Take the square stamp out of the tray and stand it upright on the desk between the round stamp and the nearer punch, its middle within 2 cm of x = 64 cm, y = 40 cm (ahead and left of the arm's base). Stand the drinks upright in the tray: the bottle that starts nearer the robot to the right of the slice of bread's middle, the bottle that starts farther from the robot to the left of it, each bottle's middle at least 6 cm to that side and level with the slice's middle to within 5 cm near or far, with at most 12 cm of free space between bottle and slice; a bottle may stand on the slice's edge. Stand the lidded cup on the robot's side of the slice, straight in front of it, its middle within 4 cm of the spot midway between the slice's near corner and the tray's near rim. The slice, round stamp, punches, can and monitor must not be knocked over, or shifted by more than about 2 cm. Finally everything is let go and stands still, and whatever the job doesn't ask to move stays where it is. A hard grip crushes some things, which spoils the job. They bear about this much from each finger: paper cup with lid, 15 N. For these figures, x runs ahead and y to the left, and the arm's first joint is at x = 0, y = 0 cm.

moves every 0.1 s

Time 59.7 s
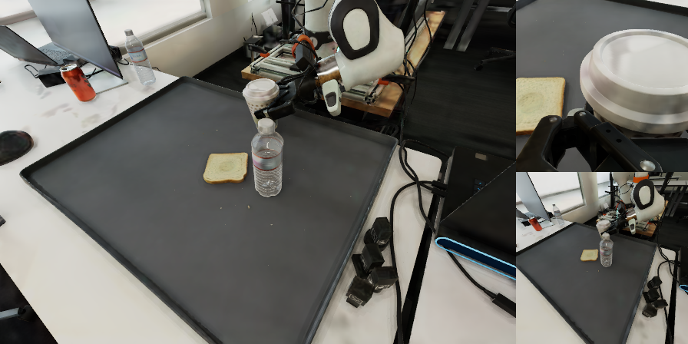C547 R492591395409540509510500600076e542455437

R512511514501502504500
R505520515501502504500
R501523513501503504500
R499522509501502504500
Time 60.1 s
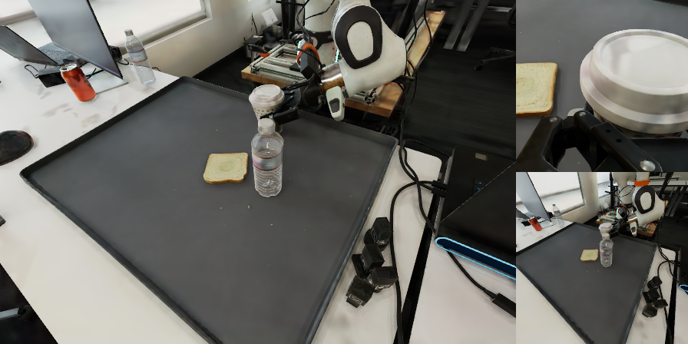C547 R495597397409541510511500599076e542458434

R497518505501501504500
R496515504501501504500
R496510504500500504500
R496506504500500505500
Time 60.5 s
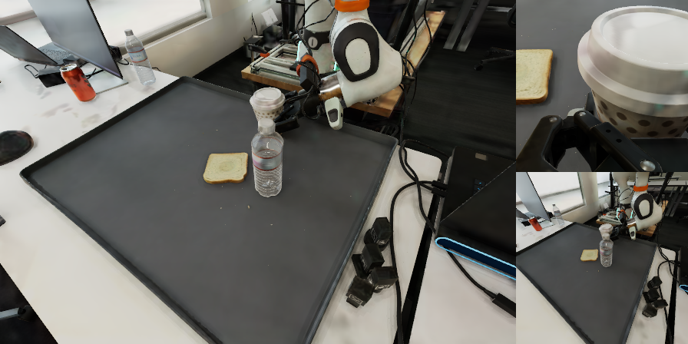C547 R495604397409541511511499599076e541463428

R497501505500500505500
R497497505500500504500
R497494504500500504514
R497493504500500504514
